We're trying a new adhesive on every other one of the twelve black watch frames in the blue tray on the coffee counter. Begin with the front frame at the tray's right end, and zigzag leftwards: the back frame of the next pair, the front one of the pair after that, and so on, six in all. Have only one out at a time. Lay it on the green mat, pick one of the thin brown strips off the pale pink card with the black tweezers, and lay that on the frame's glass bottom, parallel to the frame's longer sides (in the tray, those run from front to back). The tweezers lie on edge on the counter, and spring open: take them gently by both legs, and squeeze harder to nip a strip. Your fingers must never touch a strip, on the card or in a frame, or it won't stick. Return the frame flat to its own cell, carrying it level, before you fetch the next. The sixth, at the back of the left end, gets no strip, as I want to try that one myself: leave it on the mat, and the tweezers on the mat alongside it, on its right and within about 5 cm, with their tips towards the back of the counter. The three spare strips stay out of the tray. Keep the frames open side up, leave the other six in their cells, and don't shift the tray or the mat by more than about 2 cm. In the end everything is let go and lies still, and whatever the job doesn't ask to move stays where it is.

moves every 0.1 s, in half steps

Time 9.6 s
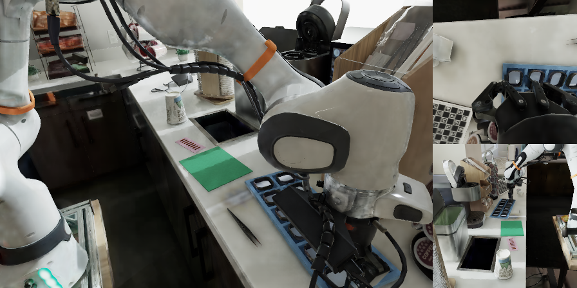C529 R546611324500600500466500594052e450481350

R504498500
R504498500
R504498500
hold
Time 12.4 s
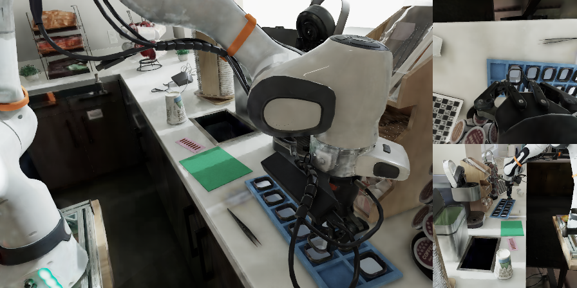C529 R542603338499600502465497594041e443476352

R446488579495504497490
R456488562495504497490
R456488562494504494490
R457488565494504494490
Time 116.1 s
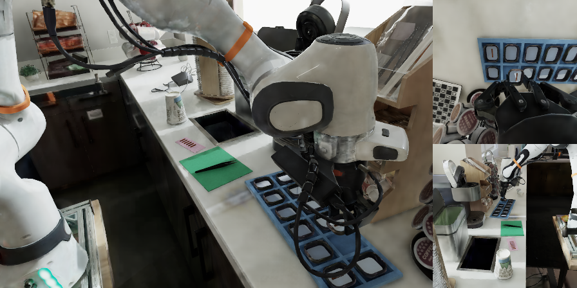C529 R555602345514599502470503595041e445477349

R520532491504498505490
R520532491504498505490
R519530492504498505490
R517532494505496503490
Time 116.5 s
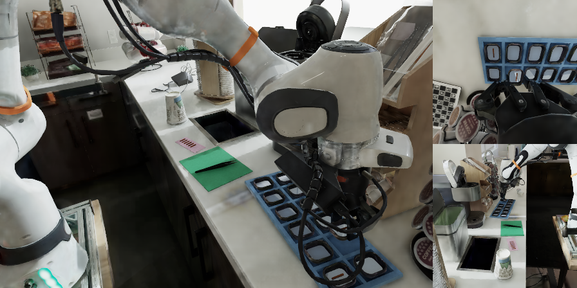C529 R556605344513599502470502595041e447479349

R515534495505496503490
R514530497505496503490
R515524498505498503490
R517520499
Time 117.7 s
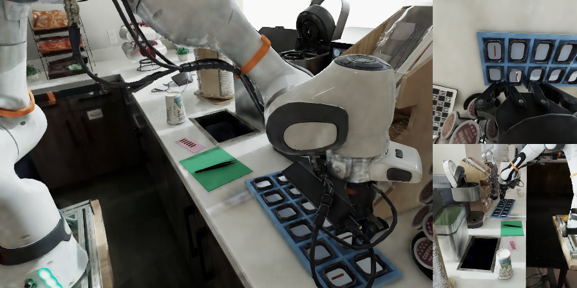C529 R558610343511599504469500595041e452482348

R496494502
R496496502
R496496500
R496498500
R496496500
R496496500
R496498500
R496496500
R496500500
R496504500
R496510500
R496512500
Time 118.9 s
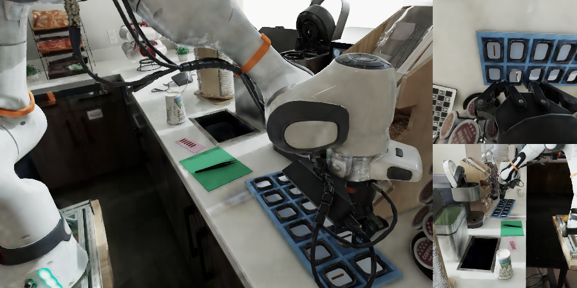C529 R558609343511599504469499595041e452482348

R497514501
R498514499
R500514500
R502512501
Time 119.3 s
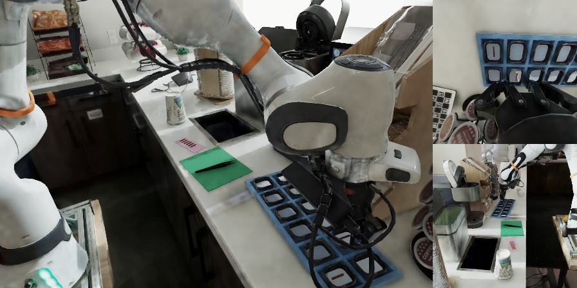C529 R557610343510599504469499595041e452482348

R503512499
R503510499
R503510499
R504510500
R504508500
R507506500
R507504500
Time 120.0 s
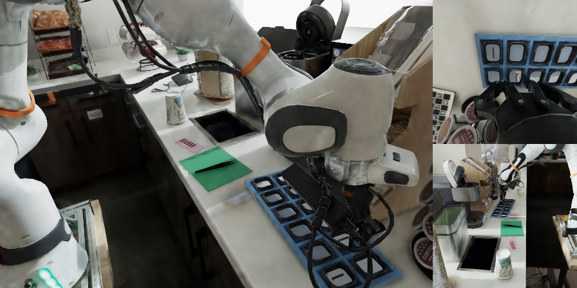C529 R557611343510599504469499595041e452482348

R504502500
hold
hold
hold
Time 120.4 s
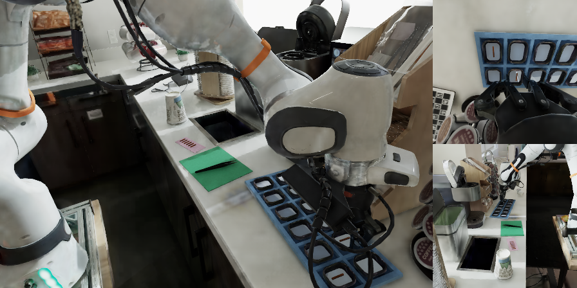C529 R558611343511599504469500595041e452483348

hold
hold
R500498500500500500514
R500496500500500500509
R500496500500500500509
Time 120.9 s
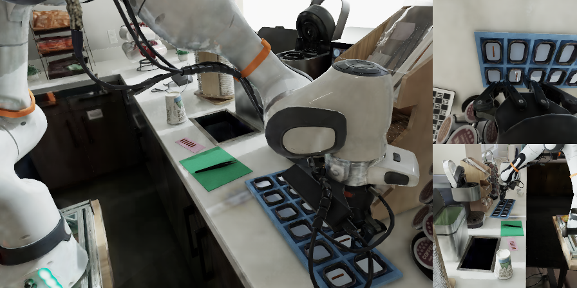C529 R558611343511599504469500595046e452483348

R500494500
R500480500
R500466500
R496456502
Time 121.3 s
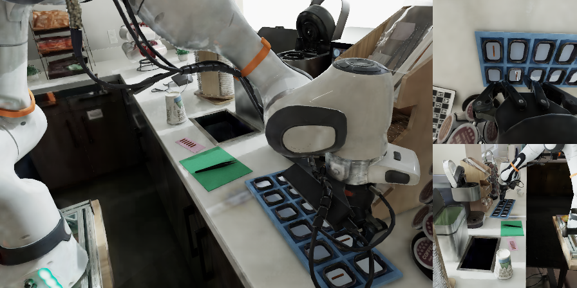C529 R558610343512599504469500595050e452482348

R489450503
R469456509499500506500
R448466518498498511500
R420476529495498516500
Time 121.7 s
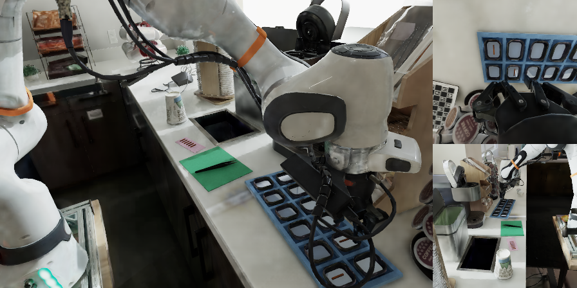C529 R557606345512599505468499595050e449480348

R406484532494500518500
R416486527494500515500
R420490520492502514500
R427492513492502514500
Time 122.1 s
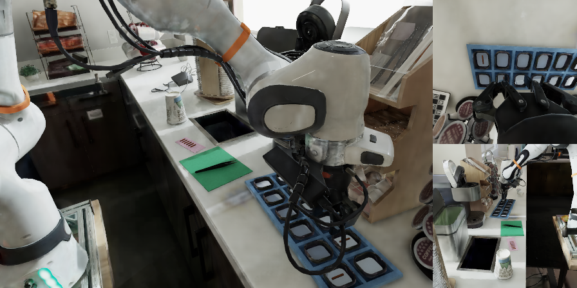C529 R548606350506600504467498595050e445477350

R434494509491502511500
R447492503492502509500
R455496501492502509500
R462498498493502508500
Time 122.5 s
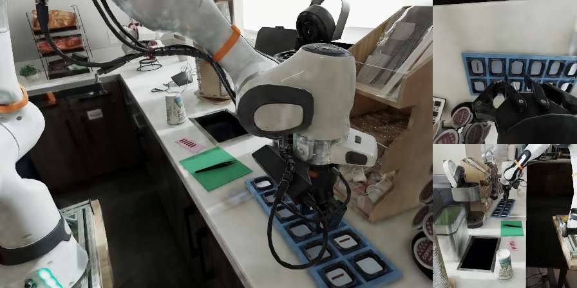C529 R543607352504600504468498595050e443476350

R464500497493502508500
R466500498493500508500
R470498499491500507500
R475500499492502505500
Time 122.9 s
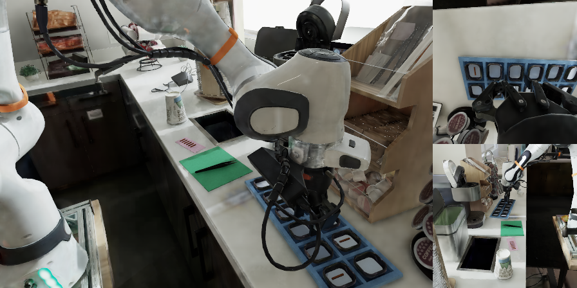C529 R540609352502600503467497594050e443475350

R478502498492502505500
R481498496493502503500
R485496494493502503500
R488494493493502503500
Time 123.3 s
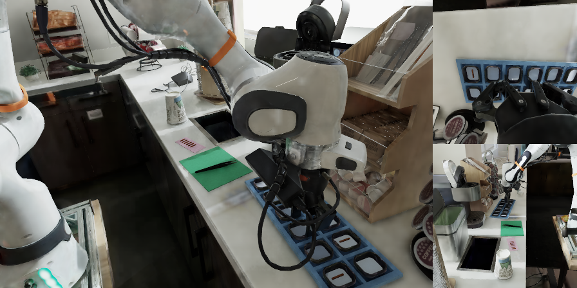C529 R538610353501600503467497595050e443475351

R490492494495502501500
R490492494495502501500
R490492494495502501500
R490492494495500501500
R491492495
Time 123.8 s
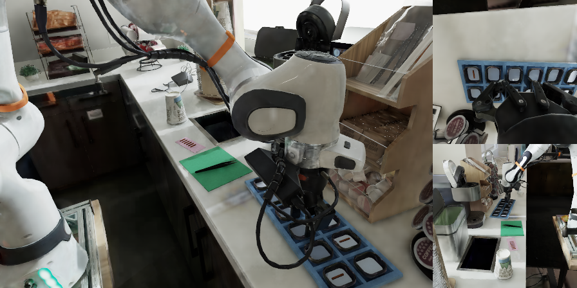C529 R538610352501600501468499595050e442475351

R493492496
R495496497
R497498498
hold
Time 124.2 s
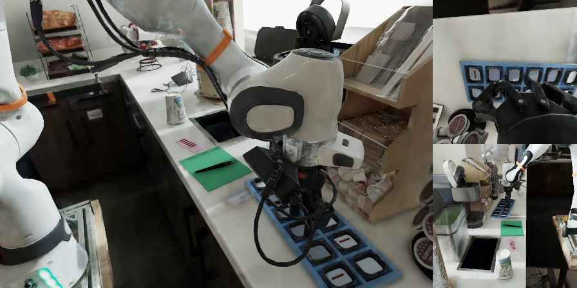C529 R537609352500600500468500595050e441475351

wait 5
R503504499500502500500
R503508499
R503512499
R502516501
R502518501
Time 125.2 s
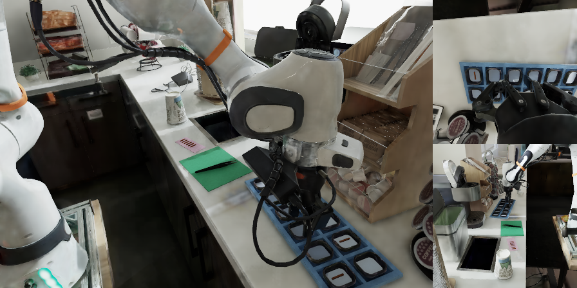C529 R537609352500600500468500595050e441475351

R503520502
R504518500
R506516501
R507514500
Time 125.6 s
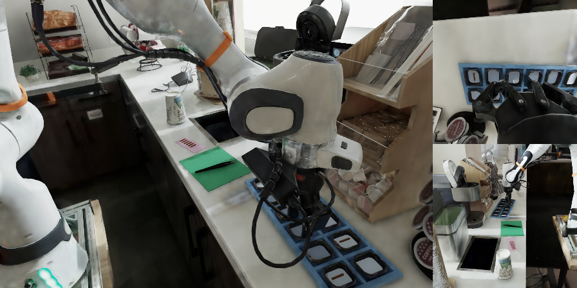C529 R536610352499600500468499595050e442475351

R507514500
R507512500
R509512501
R509508501
R509506501
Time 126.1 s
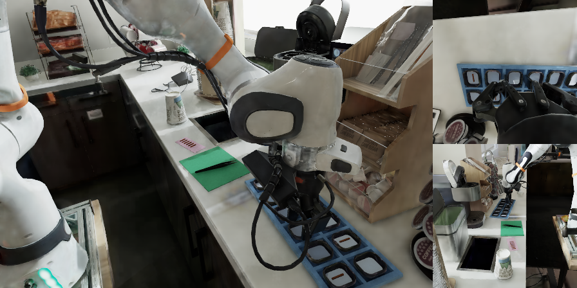C529 R536611352499600500469500595050e442475351

R509502501
R506500501
R504498500
hold
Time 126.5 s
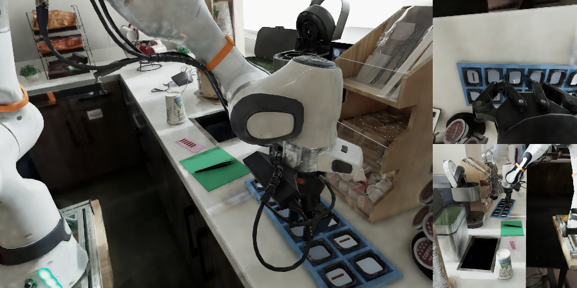C529 R537612352500600500469500595050e443476351

hold
R502500501500502500460
R499500502500502500460
R499500502500500500460
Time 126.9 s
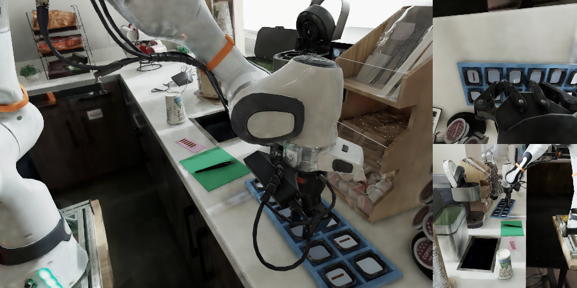C529 R537611352500600500469500595041e443476351

R499500502500500500460
R499500502500500500460
R500500500500500500460
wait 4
R498482499
R498462499
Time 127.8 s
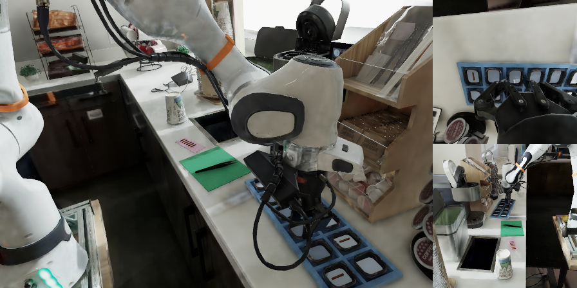C529 R538611352500600500469500595041e443475351

R496448500
R493438500
R477440514
R469448525
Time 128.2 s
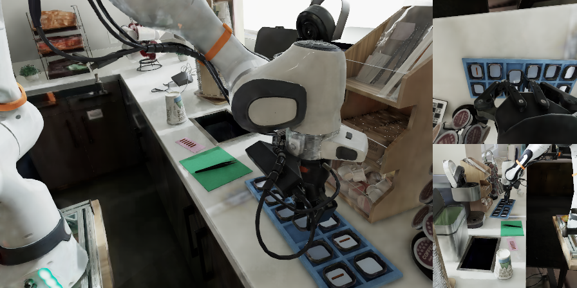C529 R539605353502600501469500595041e440474351

R454462549
R441476567
R441484560
R436488564
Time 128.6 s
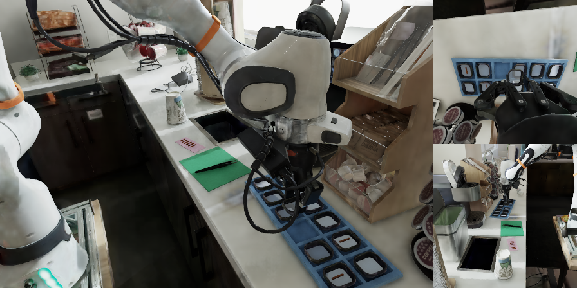C529 R535603363501600501470499595041e436472353

R435488566
R432486571
R443486552
R445486553
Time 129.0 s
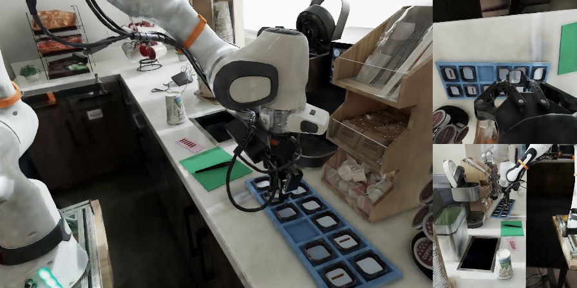C529 R529603374500600501470499595041e433471355

R445486558
R441488567
R450488552
R449488554
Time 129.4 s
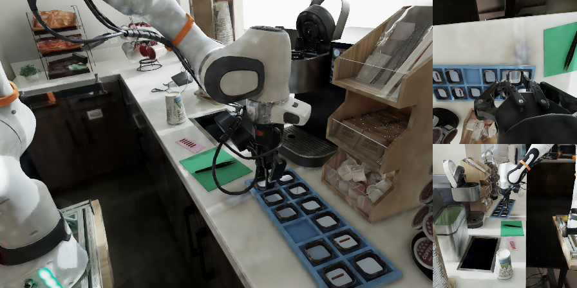C529 R523603384499600501470499595041e430469357

R448488555
R445490565
R454490549
R453490551
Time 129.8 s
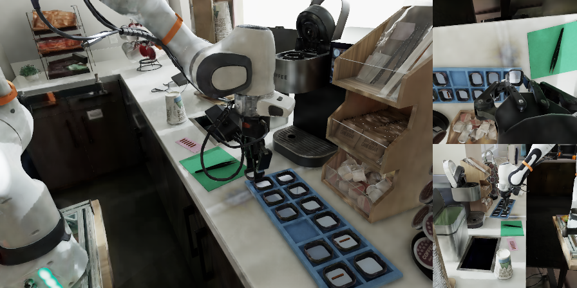C529 R517602394499600501470499595041e428469359

R451490555
R448490564
R455490548
R455490552
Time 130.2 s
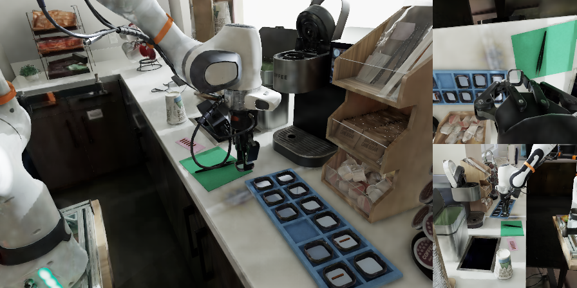C529 R512602404499600501470499595041e426468361

R454490554
R448490564
R458490547
R456490551
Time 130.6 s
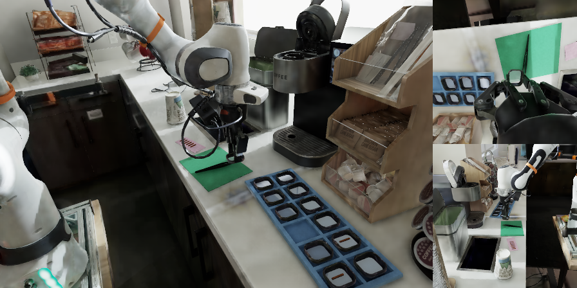C529 R506602415499600501470499595041e425468363

R455490552
R453492558
R452498565
R456502562
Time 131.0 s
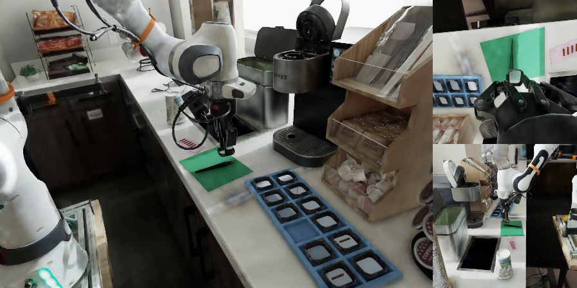C529 R500602423499600501470499595041e424468364

R467504548
R476516537
R484524527
R488528523
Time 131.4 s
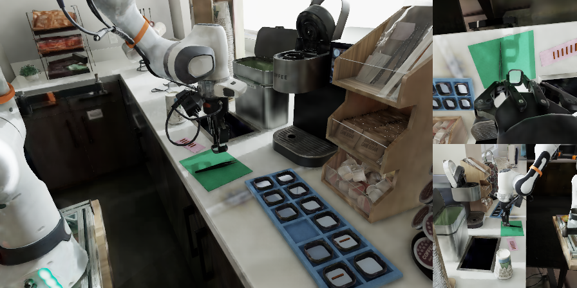C529 R495604431500600501470499595041e424469366

R492522516
R496520511
R499518509
R500518507
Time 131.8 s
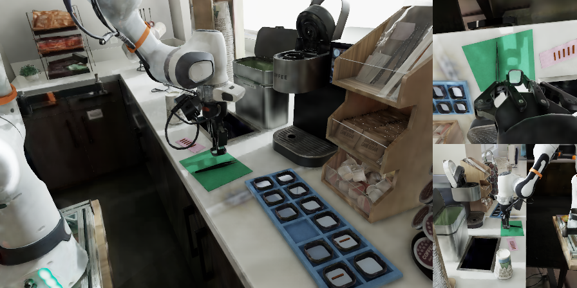C529 R494607433500600501470499595041e426470368

R500520504
R500516504
R501516503
R501516503
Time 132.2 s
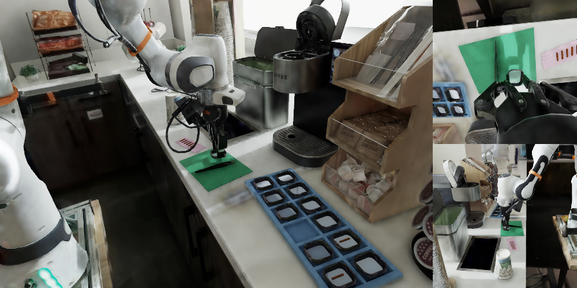C529 R494610433500600501470499595041e428471369

R501510503
R501506503
hold
hold
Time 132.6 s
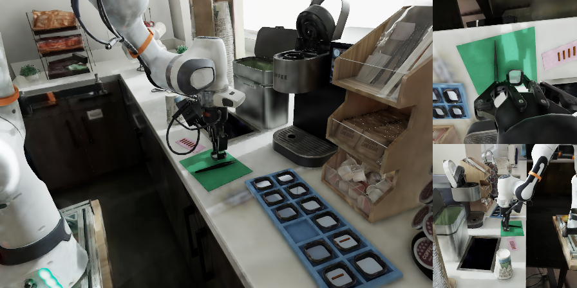C529 R494611433500600501470499595041e429471369

hold
hold
hold
hold
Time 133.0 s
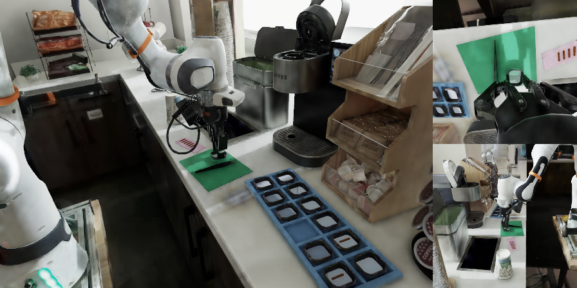C529 R494611433500600500469500595041e429471369

hold
R501500498500500500514
R501498498500500500511
R501498498500502500511
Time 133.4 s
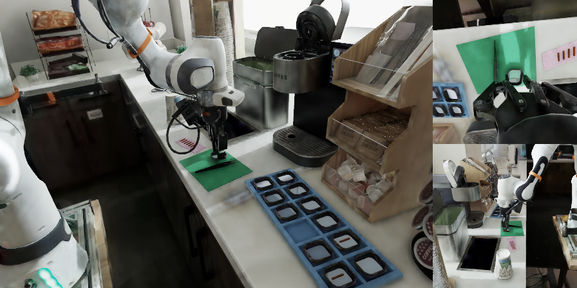C529 R494611433500600500469500595046e429471369

R501496498500502500506
R501482498
R499466497
R499456495500500500475
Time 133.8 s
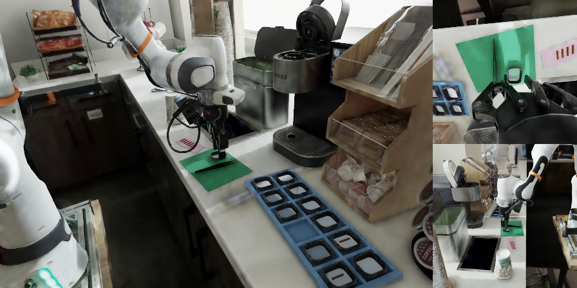C529 R495610434501600501470500595052e429471369

R494450490500500500475
R488454474500500496478
R481460461502500492487
R473472440504498481500
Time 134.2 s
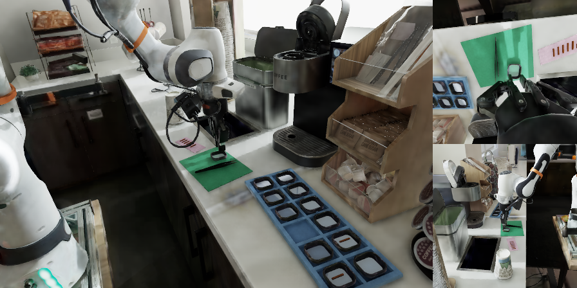C529 R496605433505600502470499595028e425469367

R470480429509498473500
R472486434507498476500
R470494433506500478500
R476496439506500478500
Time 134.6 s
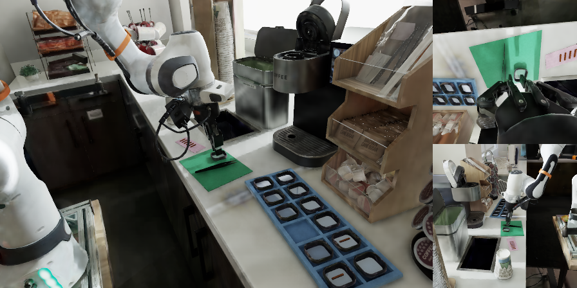C529 R494604427516599506468499595028e418466363

R482498445505500480500
R482502452505502484500
R486504461505502487500
R489504468504502489500
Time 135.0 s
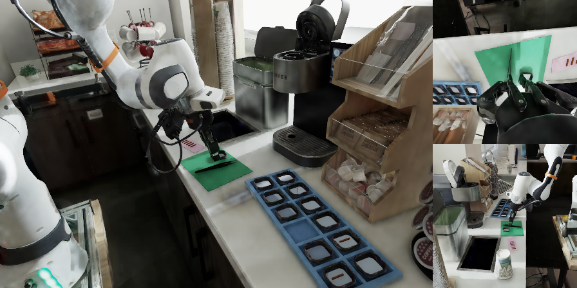C529 R492606422524597508468500595028e416466361

R491506469503502490500
R493502473501502494500
R494504478
R495506481502500497500
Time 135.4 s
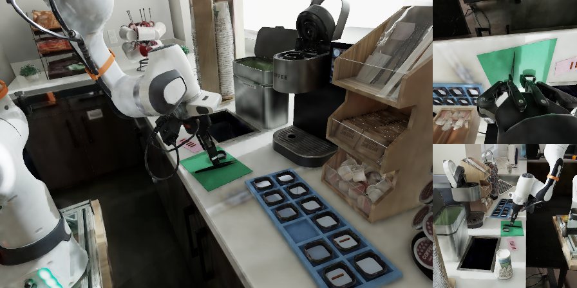C529 R491608420526596509469500595028e416466360

R497504486
R497504486
R498502487
R497502489
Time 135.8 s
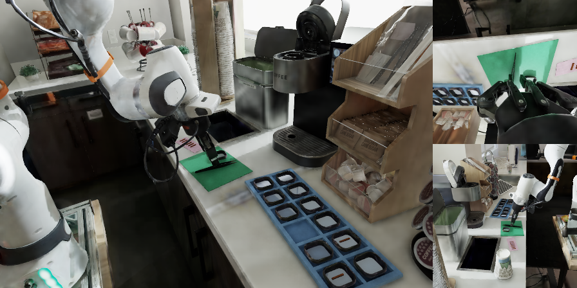C529 R491608420527596509468500595028e417466360

R497500489
R497500489
R499500490
R500498493
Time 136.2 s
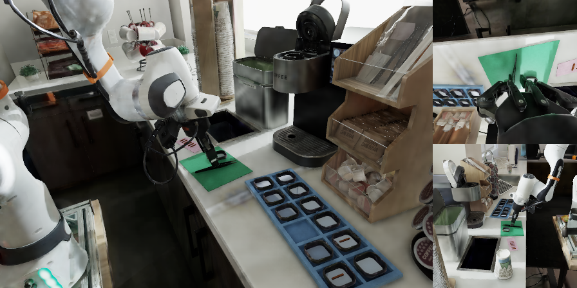C529 R491609419527596510469499595028e417466360

R500498496
R499496497
R499496497
R501496498
R501496498
R501496498
hold
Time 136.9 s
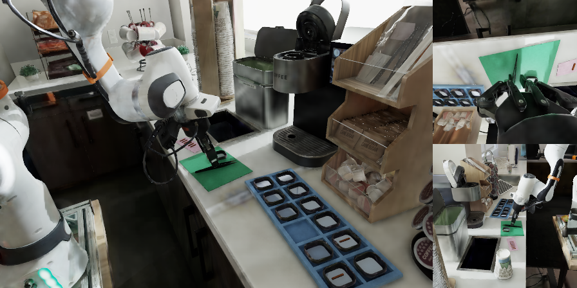C529 R491608418527596510469499595028e416466360

hold
hold
hold
hold
hold
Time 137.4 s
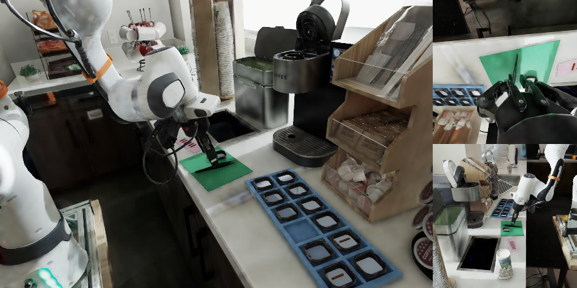C529 R491608418528596510469499595028e416465360

R500506500
R499510502
R499516502
R501520503
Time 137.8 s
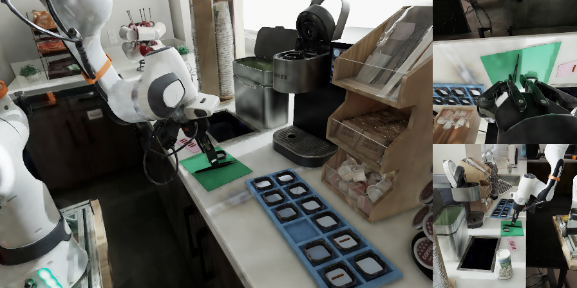C529 R491608418528596510467500594028e416465360

R500522504
R500522507
R502520508
R503516511503506502500
